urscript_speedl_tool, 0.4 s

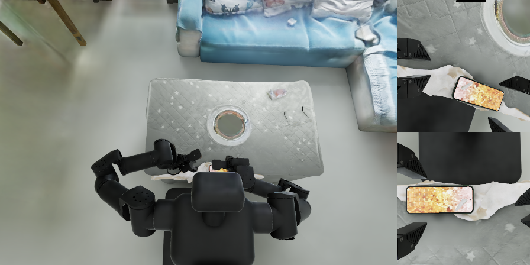R 179 1271 189, -8 100 -1, 1 1 100, 82. L -18 1258 210, 32 94 11, 35 -1 -94, 27. Camera 1335, 0 95 31, 100 -1 0

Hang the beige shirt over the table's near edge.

speedl(in_tool([-0.108, 0.047, -0.155, 0.01, 0.01, -0.01]), a=5) # right
rq_move(0) # right
speedl(in_tool([-0.035, -0.087, -0.166, -0.01, 0.02, -0.01]), a=5) # left
rq_move(29) # left
